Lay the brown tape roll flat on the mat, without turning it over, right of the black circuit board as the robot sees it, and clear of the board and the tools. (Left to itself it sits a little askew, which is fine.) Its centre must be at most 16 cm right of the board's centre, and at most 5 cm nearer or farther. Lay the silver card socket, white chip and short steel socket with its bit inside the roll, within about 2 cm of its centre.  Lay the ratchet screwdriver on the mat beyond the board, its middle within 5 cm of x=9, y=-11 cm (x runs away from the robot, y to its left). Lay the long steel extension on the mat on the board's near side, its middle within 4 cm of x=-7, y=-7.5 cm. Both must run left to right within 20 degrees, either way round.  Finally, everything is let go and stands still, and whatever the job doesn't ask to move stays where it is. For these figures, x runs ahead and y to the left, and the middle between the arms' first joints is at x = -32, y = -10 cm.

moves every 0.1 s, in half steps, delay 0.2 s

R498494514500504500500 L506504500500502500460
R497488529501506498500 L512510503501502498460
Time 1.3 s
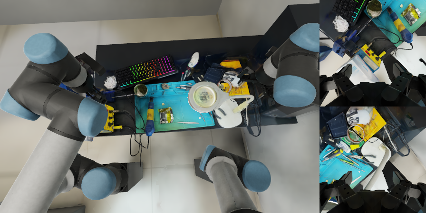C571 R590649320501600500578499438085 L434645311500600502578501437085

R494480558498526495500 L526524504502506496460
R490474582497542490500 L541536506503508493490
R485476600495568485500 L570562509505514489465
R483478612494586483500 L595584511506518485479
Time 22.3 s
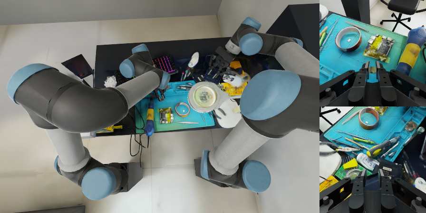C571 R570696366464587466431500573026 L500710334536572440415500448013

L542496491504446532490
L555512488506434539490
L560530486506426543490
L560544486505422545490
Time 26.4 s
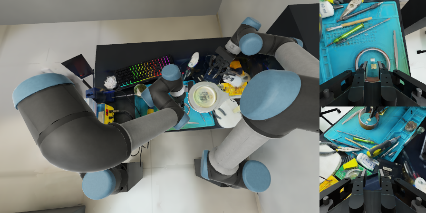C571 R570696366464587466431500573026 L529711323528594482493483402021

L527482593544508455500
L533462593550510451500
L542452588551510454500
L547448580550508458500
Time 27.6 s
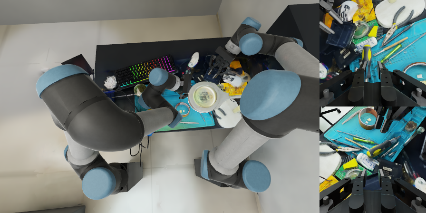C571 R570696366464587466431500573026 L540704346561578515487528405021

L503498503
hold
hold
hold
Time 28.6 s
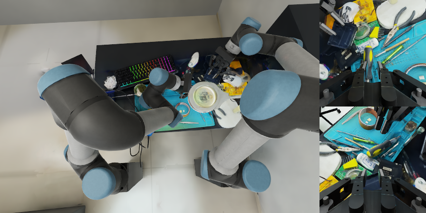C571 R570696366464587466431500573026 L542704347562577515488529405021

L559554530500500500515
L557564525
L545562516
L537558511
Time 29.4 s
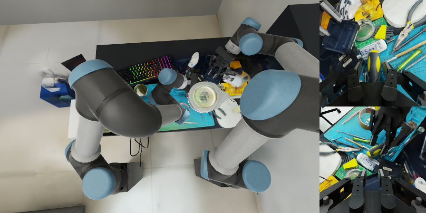C571 R570696366464587466431500573026 L552715353562577515488529405046

L505508498
L505504498
L503502497
L503502497
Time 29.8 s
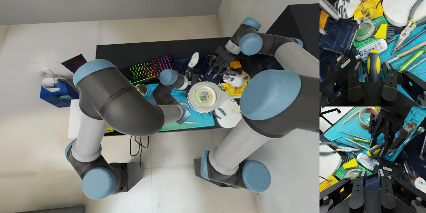C571 R570696366464587466431500573026 L552716353562577515488529405046

hold
hold
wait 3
L500500500500500500460
L500500500500500500460
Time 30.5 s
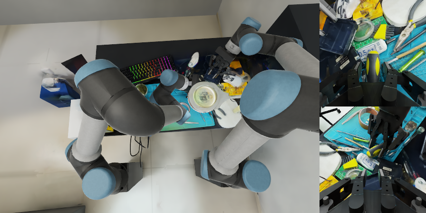C571 R570696366464587466431500573026 L553716352562577515488529405046

L500500500500500500460
hold
L500500500500500500464
L500500500500500500471
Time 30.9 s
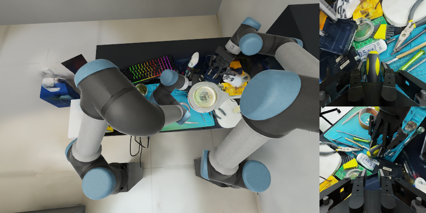C571 R570696366464587466431500573026 L553716352562577515488529405029

L500500500500500500471
L500500500500500500471
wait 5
L500498500
hold
hold
L496480498
L494462500
L480446496
L468436493
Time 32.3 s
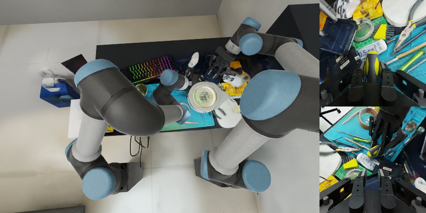C571 R570696366464587466431500573026 L553716352562577515488529405029

L470446494
L476460495
L484474498
L490484498
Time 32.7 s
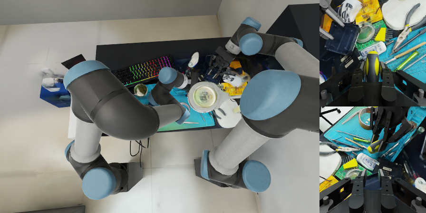C571 R570696366464587466431500573026 L551710352562577515487529405029

L494490500
L495492502
L495494502
L497496501
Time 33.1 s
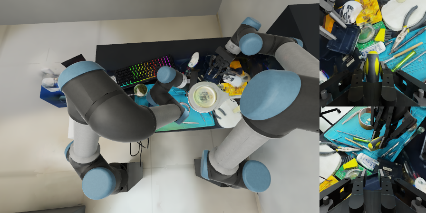C571 R570696366464587466431500573026 L549708351562577515487529405029

hold
hold
hold
hold
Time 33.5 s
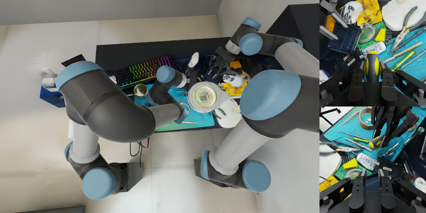C571 R570696366464587466431500573026 L549707351562577515488529405029

L491492496
L480482492500496500490
L452480480498488504490
L427480468496482505490
L403490458495474507490
L385498449495468507490
L383504448495466507490
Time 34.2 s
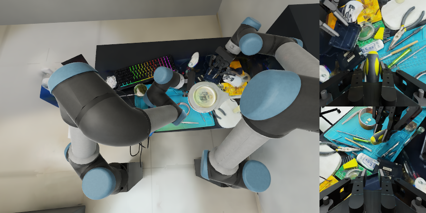C571 R570696366464587466431500573026 L543705349560578517492528404029

L385506449495466507490
L401516456495470507490
L416522462495474507490
L443540475496480505490
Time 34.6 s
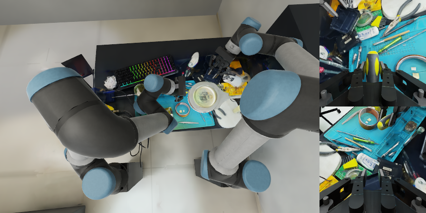C571 R570696366464587466431500573026 L529705342555580524504525403029

L467554485498484504490
L489558495499490502490
L504562502499494502490
L510554502
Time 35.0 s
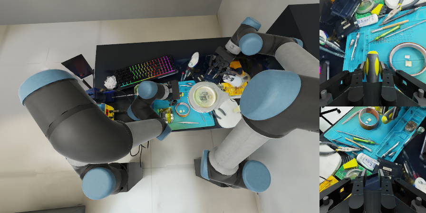C571 R570696366464587466431500573026 L522710340551581527512524404029

L512546503
L510532502
L508520501
L506512500
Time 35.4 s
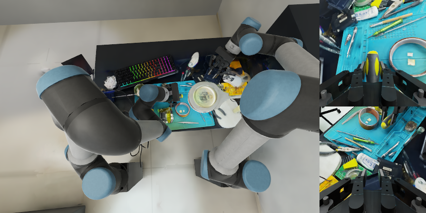C571 R570696366464587466431500573026 L522716340551582528513524404029

L506508500
L506506500
L506504500
L504504500
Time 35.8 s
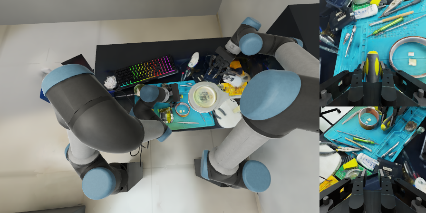C571 R570696366464587466431500573026 L523717340550582528513524404029

L504502500
hold
hold
hold
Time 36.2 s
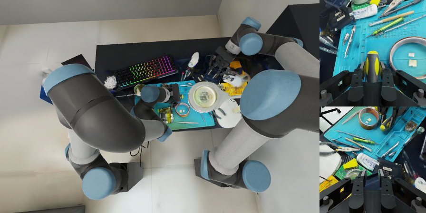C571 R570696366464587466431500573026 L523717340550582527513524404029

hold
hold
R488504497500508500500 L494488498500500500514
R476506497498518499500 L491478496500500500511
R445514491499538497500 L480452492500500500511
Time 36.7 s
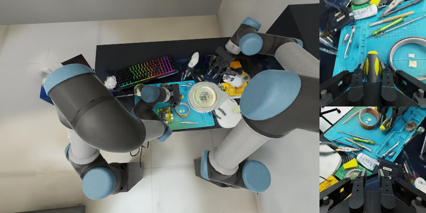C571 R570697366464587466432500573026 L523717340550582527513524404029

R419518486498556495500 L467430486500500500511
R390522483499574493500 L435414480496502500511
R370526480497588492500 L405404474492504503500
R366530478497590492500 L366402469485508505500
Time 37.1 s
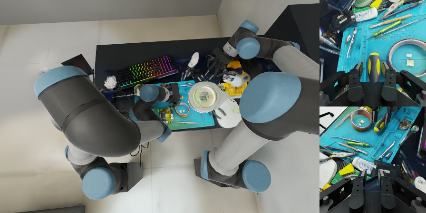C571 R563699365460587471445502583026 L521711339551582527513524404040

R368532479496590494500 L333404464480512507500
R386540482498574495500 L310406462477514508500
R403548484499560497500 L294410459475516507500
R430546487499540497500 L297416458475516507500
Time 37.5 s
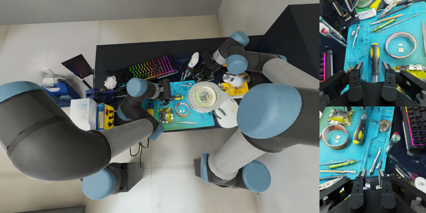C571 R548703363455588486479505598026 L505700336549585520509518402040

R450542490500524500500 L303420459475514507500
R468530493500514500500 L325426463478512506500
R483520495500506500500 L343434466481510505500
R490512498 L371444473483508504500
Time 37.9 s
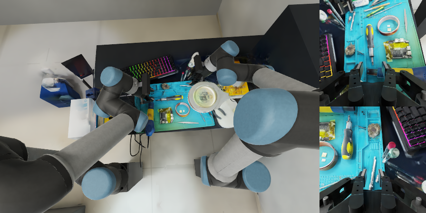C571 R540708361454589493495505600026 L481690332547588508502508400040

R494506498 L392452478486508503500
R496504498 L421464483491506501500
R496502498 L443474487494504500500
L464482492
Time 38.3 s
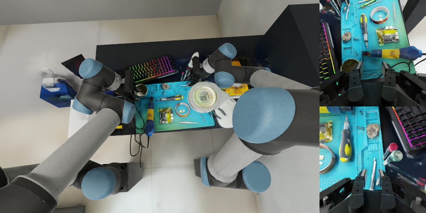C571 R539710361454589494497505600026 L466684329545589500498501400040

L478488495
L488492497
L494494500
L496496498
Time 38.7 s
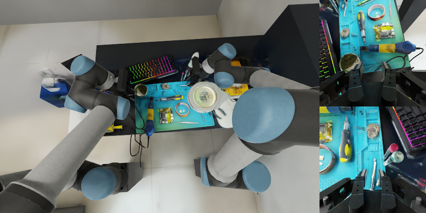C571 R538710361454589494496505600026 L462682328546589499497500400040

L498496499
L498496499
hold
hold
hold
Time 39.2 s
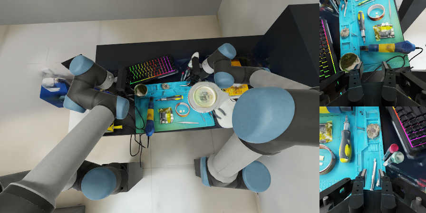C571 R538710361454589494496505600026 L462682328546589499497500400040

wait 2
R496514498499502502494
R492530499499502502494
R488542497499502502494
R486548497
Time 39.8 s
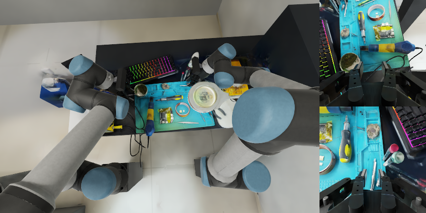C571 R538711361454588494497505600026 L462682328546589499497500400040

R486544497
R488538497
R490528498
R492520499
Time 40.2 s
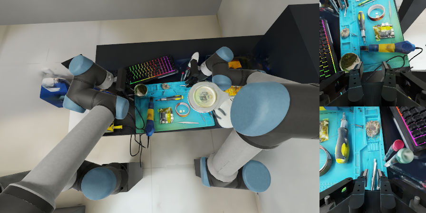C571 R537716361453588494497506600020 L462682328546589499497500400040

R494514500
R496508498
R498506499
hold
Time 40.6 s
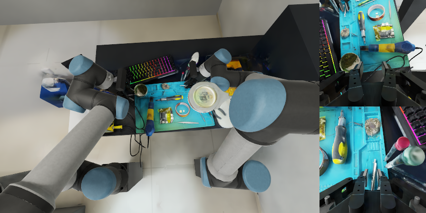C571 R536718361453588494497506600020 L462682328546589499497500400040

hold
hold
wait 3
R500498500500500500480
R500498500500500500480
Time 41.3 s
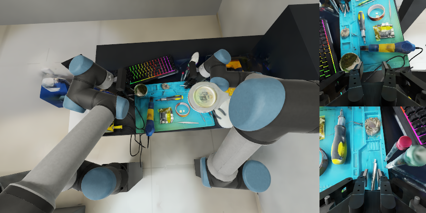C571 R536719361453588494497506600020 L462682328546589499497500400040

R500498500500500500480
hold
R500500500500500500492
R500500500500500500491
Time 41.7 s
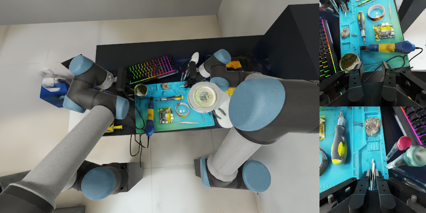C571 R536719361453588494497506600008 L462682328546589499497500400040

R500500500500500500491
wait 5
R500498500
R502482501
R504466502
R512448503
R522436505
R521446506
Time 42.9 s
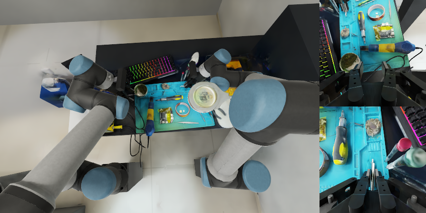C571 R536717360453588493497506600008 L462682328546589499497500400040

R519460506
R513476505
R509486506
R506492507
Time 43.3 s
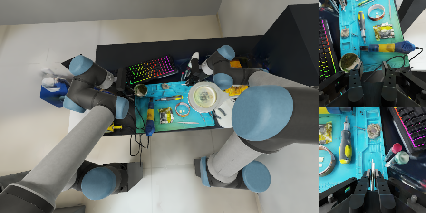C571 R538711360453588493497506600008 L462682328546589499497500400040

R504494506
R504496506
R503496503
hold
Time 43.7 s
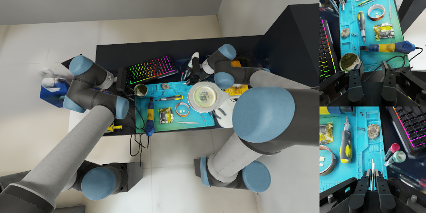C571 R538710361453588493497506600008 L462682328546589499497500400040

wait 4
R500486496
R500468494498498499492
R492434482498496499492
R483402472499494497492
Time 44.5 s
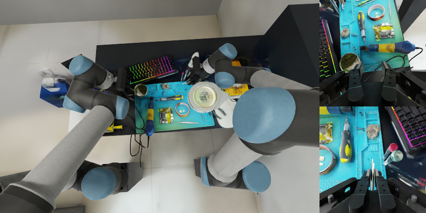C571 R539709361453588494497506600008 L462682328546589499497500400040

R457382457502492496492
R434368445504492495492
R398376433507492492492
R370386426510494491492
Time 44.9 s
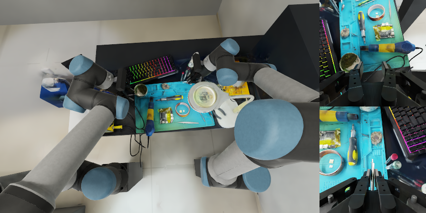C571 R536697357454589492495506600008 L462682328546589499497500400040

R346408418513496488492
R332424410516498487492
R333442395519500486492
R339456381521502487492
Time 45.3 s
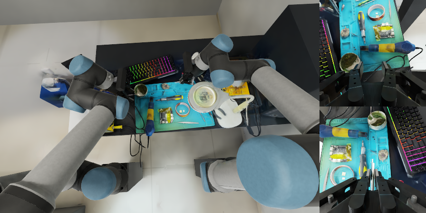C571 R520684349458591496493502600008 L462682328546589499497500400040

R363472360522502488492
R385484341524502488492
R420504329523502492492
R449524324524502495492
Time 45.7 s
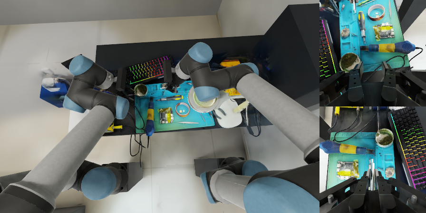C571 R502679334464593504493493600008 L462682328546589499497500400040

R481554330522500498492
R505580338521500502492
R523608358517498505492
R536628374515496506492
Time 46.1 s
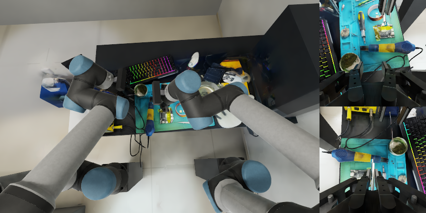C571 R496682314466593513493483598008 L462682328546589499497500400040

R539636399512496507492
R538638418510496508492
R529630439508496507492
R521622454506496507492
